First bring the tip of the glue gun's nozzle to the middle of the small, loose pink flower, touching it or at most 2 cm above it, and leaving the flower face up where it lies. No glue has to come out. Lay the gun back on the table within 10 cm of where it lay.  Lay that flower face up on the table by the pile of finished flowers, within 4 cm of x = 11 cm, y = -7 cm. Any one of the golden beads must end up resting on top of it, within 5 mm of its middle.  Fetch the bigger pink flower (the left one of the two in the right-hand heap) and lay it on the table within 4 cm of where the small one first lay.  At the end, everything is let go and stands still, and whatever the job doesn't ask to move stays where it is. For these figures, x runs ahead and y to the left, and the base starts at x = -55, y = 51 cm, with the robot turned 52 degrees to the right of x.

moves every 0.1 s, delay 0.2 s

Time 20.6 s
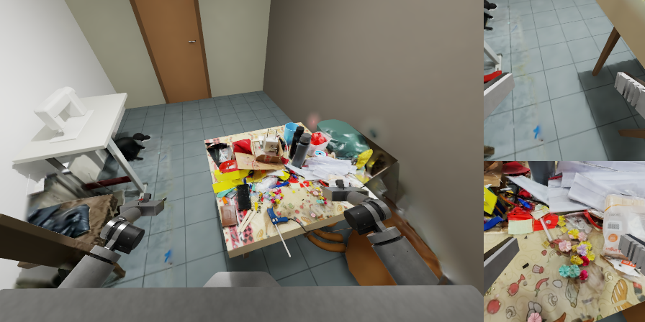C546 R609671370501567575600499500078e616637252 L393686361498565576600500503078e391640240 E500547

B519499522
B519498522
B519498522
B519498522
B519499522
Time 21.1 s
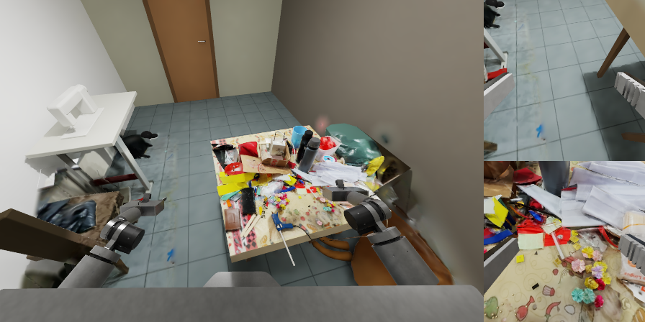C546 R607669368501567575600499499078e613635250 L391684362499565576600500502078e388638240 E500547

B519499521
B519499521
B519499522
B519498522
B519498522
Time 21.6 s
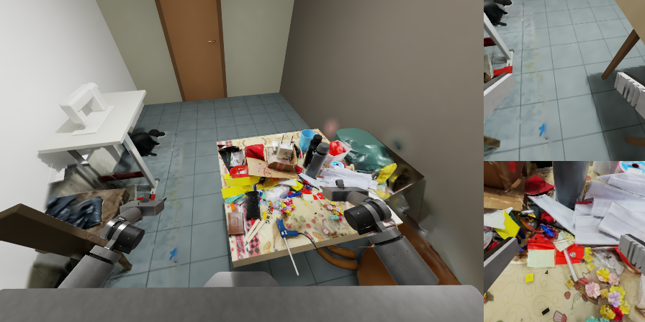C546 R606663371501567575600499500078e612629254 L390678364498565576600500502078e388632242 E500547

B519498522
B519499522
B514499516
B510500510
B506500505
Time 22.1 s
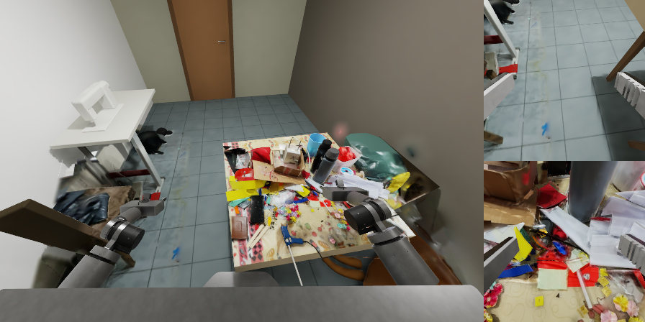C546 R608669368501567575600499500078e615635249 L392684359498565576600500502078e390638238 E500547

hold
hold
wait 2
R495502495
R491503490498499500500
R479507478496498500500e507500490
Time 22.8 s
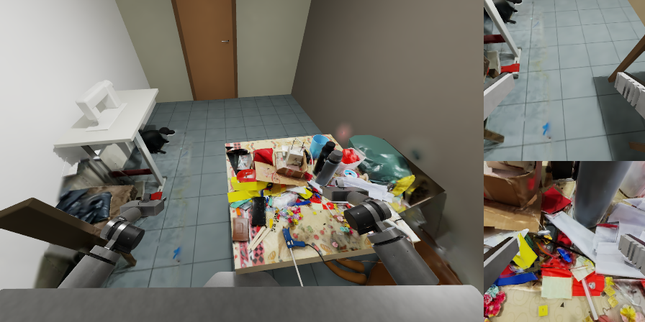C546 R609667369502566575600499499078e615633251 L394682363499565576600500501078e390636242 E500547

R468510468494498500500e506500485
R463514460493497499493
R459513458493497500493
R457514457492498500493
R458514457492498500495e490501483
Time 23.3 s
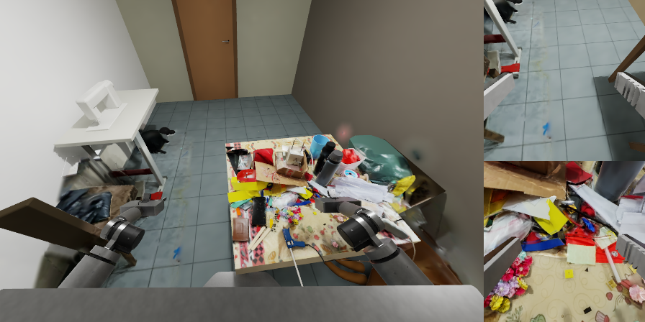C546 R595671354499573568600498503073e614634244 L394682363499565576600500501078e390636242 E500547

R458513456493497500494e493500483
R459514456493497499495
R457513457493497500495
R457513457493497501500
R462517464493498500495
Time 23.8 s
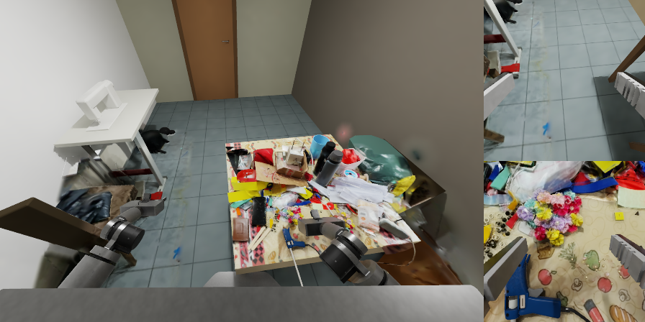C546 R570679329496582557600499508062e604635234 L394682363499565576600500501078e390636242 E500547

R466521472494498500500e493499498
R480519488497499500500e504501508
R494517502
R499508504
hold
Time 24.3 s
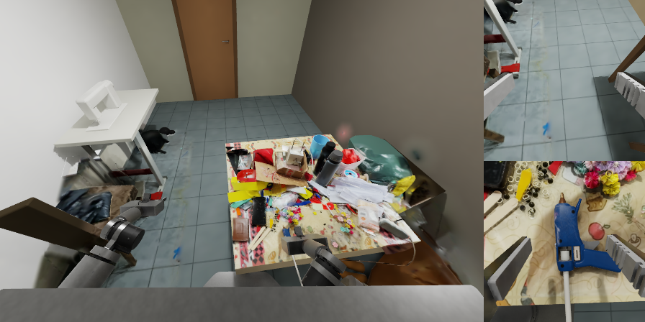C546 R556688318495587550599500510058e599634231 L394682363499565576600500501078e390636242 E500547

hold
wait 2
R500505502499499500500
R500510503
R500518508500499500500
R499525511500498500500e510501514
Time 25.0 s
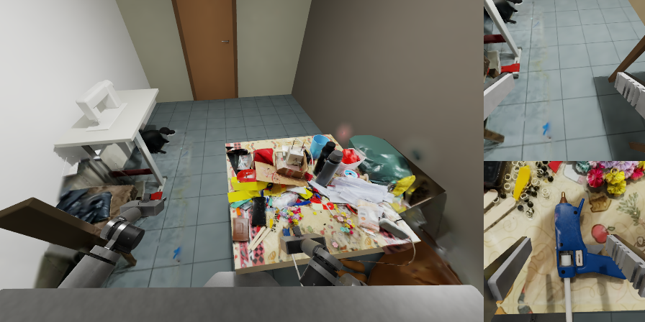C546 R556690319494587549599500511057e600634233 L394682363499565576600500501078e390636242 E500547

R499522511e510501515
R500517510
R499512507
R499508505
R499504503500500500460
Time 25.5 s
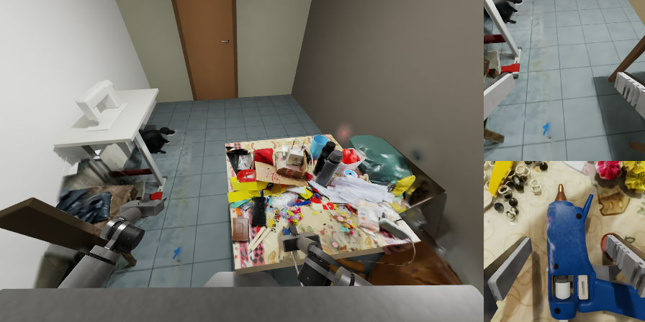C546 R556701324494587549599500513057e602634238 L394682363499565576600500501078e390636242 E500547

R500501501500500500460
R500500500500500500462
R500500500500500500466
R500500500500500500466
R500500500500500500466
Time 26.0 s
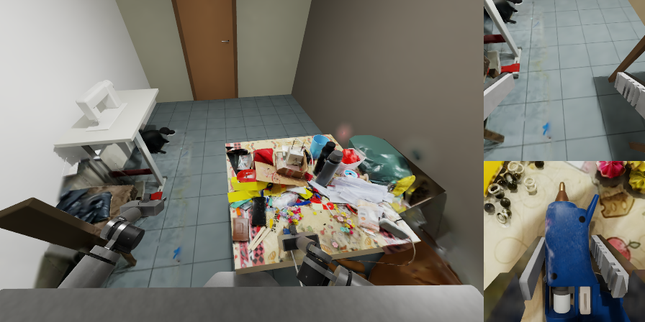C546 R556703325494587549599499513034e602634239 L394682363499565576600500501078e390636242 E500547

R500496500
R500492500
R500485500e507500504
R500480500e507500505
R501484500
R500489500
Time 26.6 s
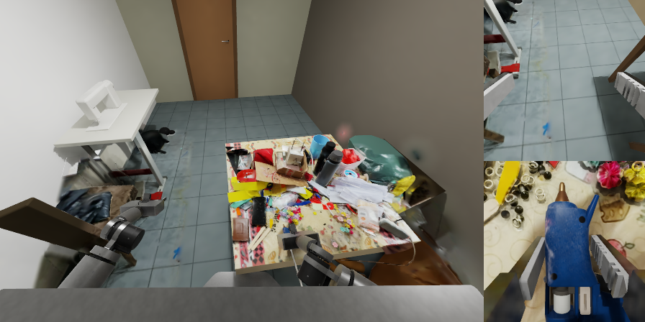C546 R555697325494587549599500513034e603634240 L394682363499565576600500501078e390636242 E500547

R500495500
hold
hold
hold
hold
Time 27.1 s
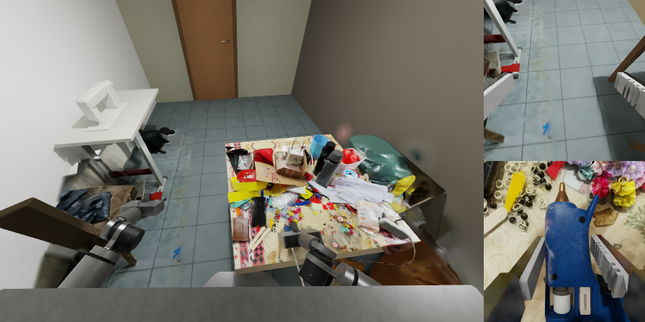C546 R555694325494587549599500513034e603634241 L394682363499565576600500501078e390636242 E500547

R505499498499501500490
R511498496497501500490
R524498491493502500490
R536497486491504500490
R546496482488506500490
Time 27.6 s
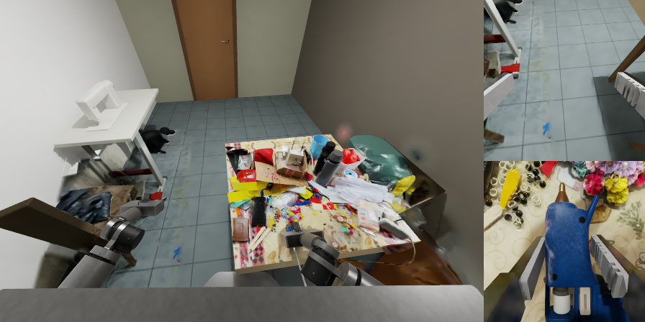C546 R559693323494589546599501512034e605634241 L394682363499565576600500501078e390636242 E500547

R552495480486506500490
R553494480485506500490
R552495480485506499490
R551494481486506499490
R552494481486505500490
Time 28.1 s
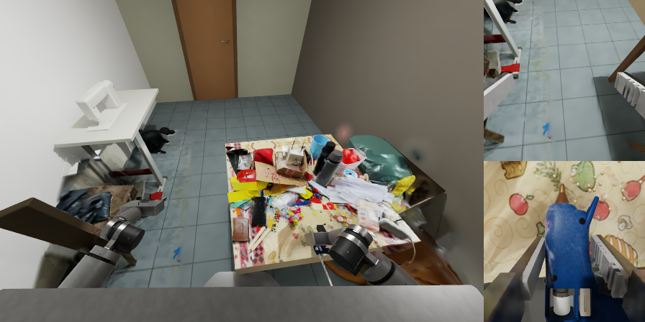C546 R584691313498597523600502502034e615634241 L394682363499565576600500501078e390636242 E500547

R547497482488505500490
R541500484489505499490
R524506490493503500490
R510510497
R503507499e509497500
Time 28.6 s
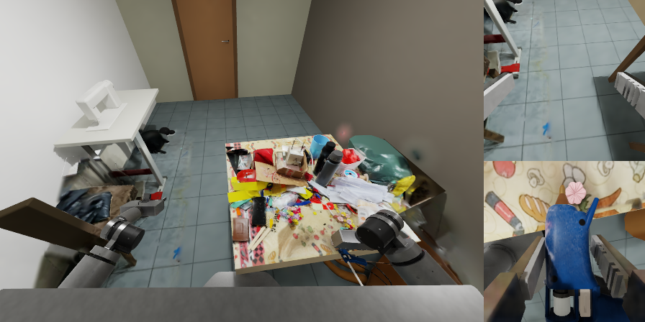C546 R609690304500600501600500492034e626631244 L394682363499565576600500501078e390636242 E500547

R501502500e508497502
hold
hold
R500505499
R500509499
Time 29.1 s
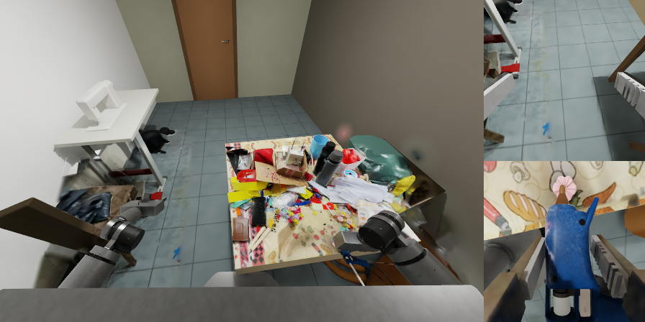C546 R609692304500600500600500492034e629631244 L394682363499565576600500501078e390636242 E500547

R500510499
R500510500
R500506500
Re504498503
Re504498503
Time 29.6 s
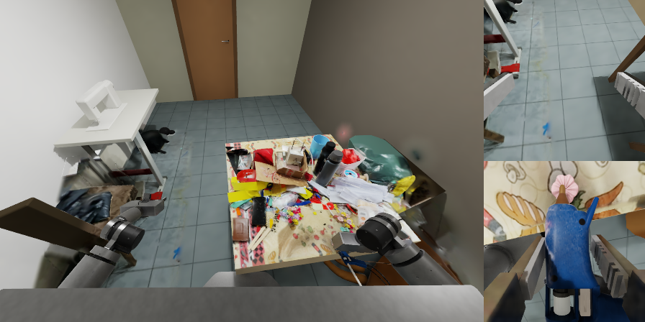C546 R609696304499600500600501492034e629631243 L394682363499565576600500501078e390636242 E500547

hold
hold
hold
hold
hold
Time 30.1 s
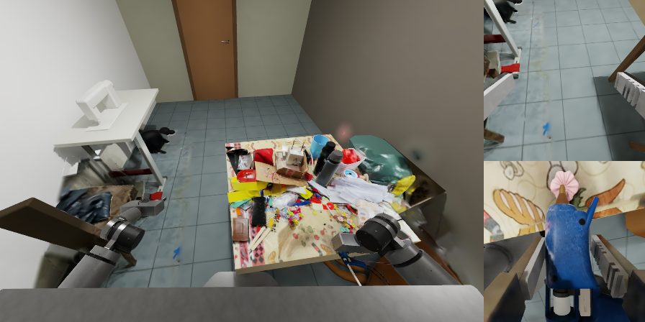C546 R609696303500600500600500492034e629630243 L394682363499565576600500501078e390636242 E500547

hold
R499492500
R499485501
R482484508505498500490
R465486514510496500490
R451495519513494500490
R444502521515494500490
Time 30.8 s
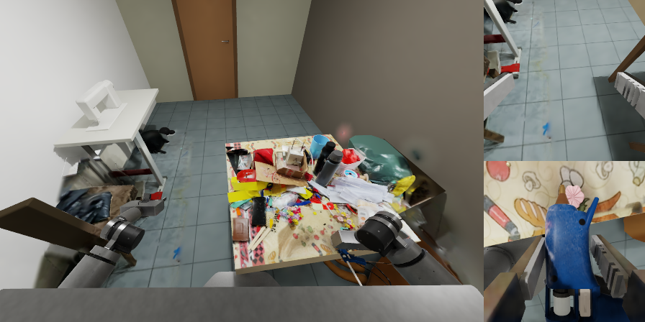C546 R605690306500600505600500494034e628631244 L394682363499565576600500501078e390636242 E500547

R441504522516494501490
R441505522516493501490
R441505522516493500490
R441505522516494500490
R451510519513495501490
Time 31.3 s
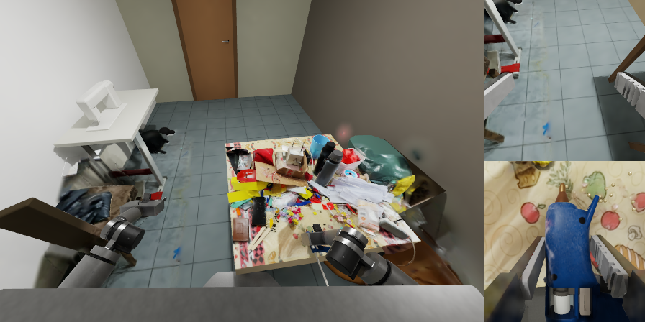C546 R575692318497594533600501506034e615634242 L394682363499565576600500501078e390636242 E500547

R461516515511495501490
R480517507506497500490
R495516501
R499513500
R500511500
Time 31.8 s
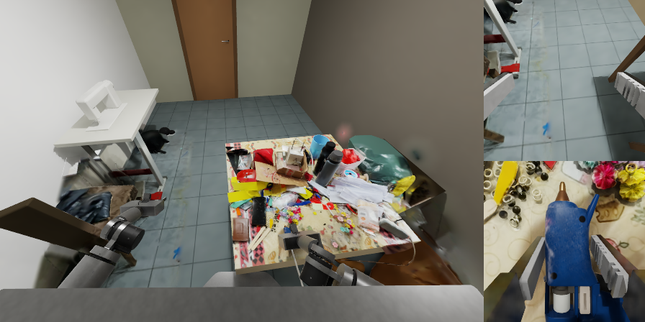C546 R556699324493587549599500513034e606634242 L394682363499565576600500501078e390636242 E500547

R500505500500500500518
R500501500500500500518
R500500500500500500513
hold
hold
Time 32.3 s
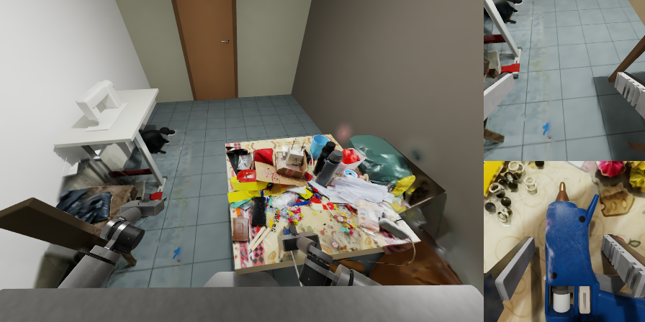C546 R556702324494587549599500513052e606634242 L394682363499565576600500501078e390636242 E500547

hold
hold
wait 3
R500494498
R500487497
R510476492497501500500
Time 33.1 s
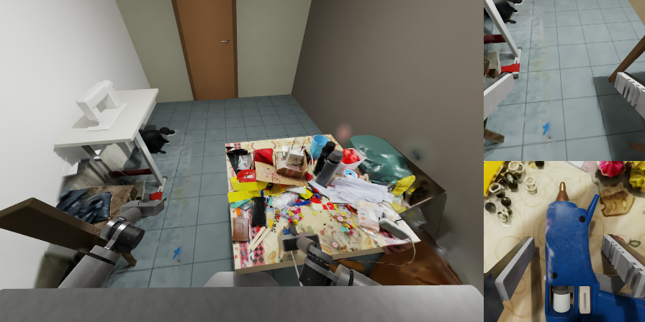C546 R556702324494587549599500513052e606634242 L394682363499565576600500501078e390636242 E500547

R519467488495502500500
R539480489490504499500
R555496490485505499500
R561501491483506499493
R560501492483506500493
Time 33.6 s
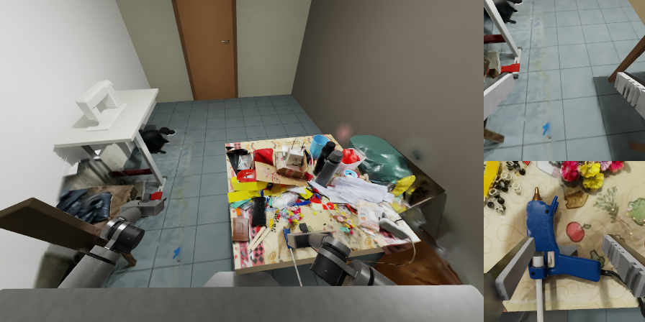C546 R567691320496592539600501509052e611634242 L394682363499565576600500501078e390636242 E500547

R560501492483505500494
R561501492484505499500
R554504493486505499500
R548507494487505499500
R528511497492503500500
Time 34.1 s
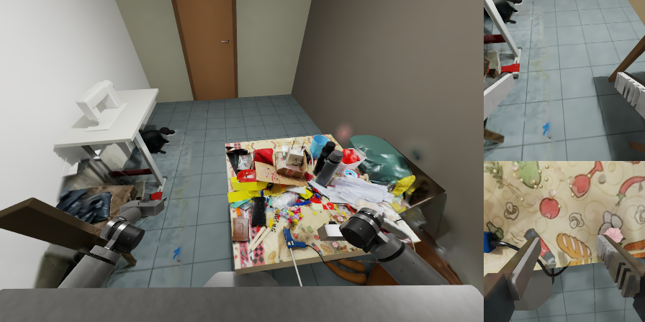C546 R599692315499600510600501499043e624631250 L394682363499565576600500501078e390636242 E500547

R511513500497501500500
R502508499
R500502500
Re505498501
Re505498500
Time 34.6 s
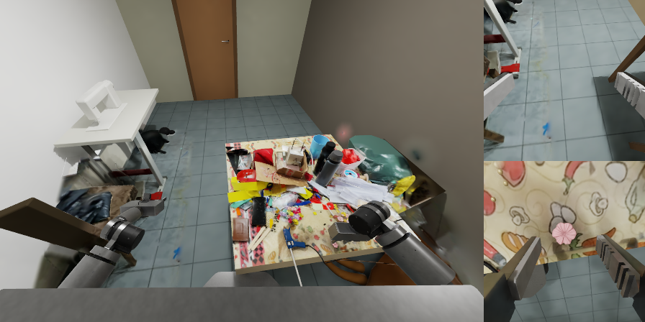C546 R610697314501600499600499495043e628629254 L394682363499565576600500501078e390636242 E500547

hold
hold
hold
hold
R501505499
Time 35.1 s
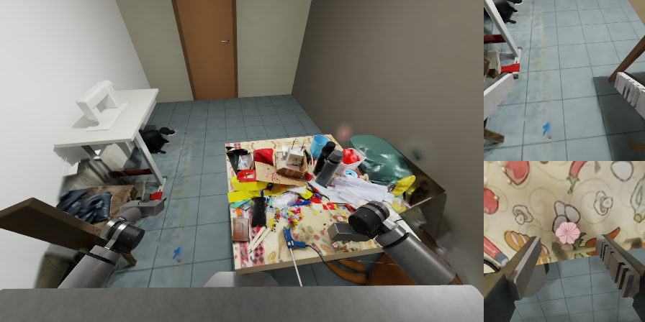C546 R609697314500600499600500496043e629629254 L394682363499565576600500501078e390636242 E500547

R501510499
R500513500
R500515500
R500512500e506498500
R500508499e507497501
R501504500
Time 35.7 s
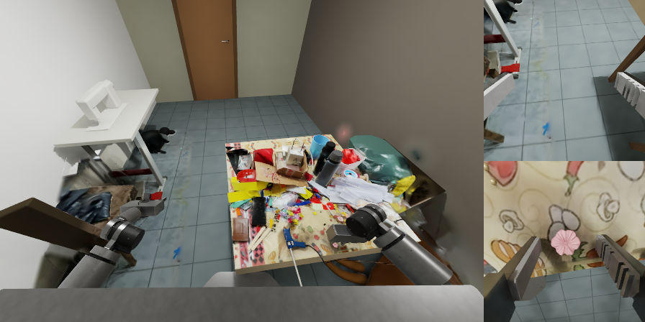C546 R609702314500600499600500496043e629629253 L394682363499565576600500501078e390636242 E500547

hold
hold
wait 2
R500501500
R500501500500500500468
R500500500500500500468
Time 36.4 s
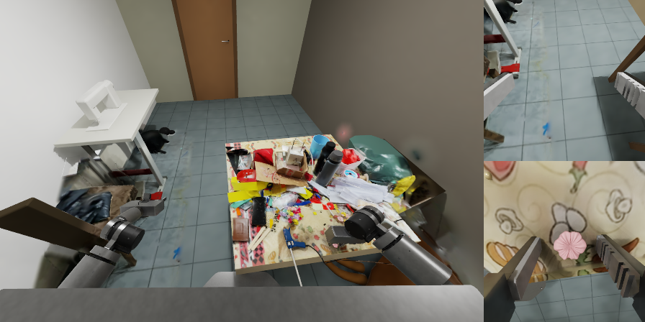C546 R609704314500600499600500496043e630628254 L394682363499565576600500501078e390636242 E500547

R500500500500500500488
R500501500500500500493
R500501499500500500493
R500500500500500500493
R500494500
R500489500
R500488500
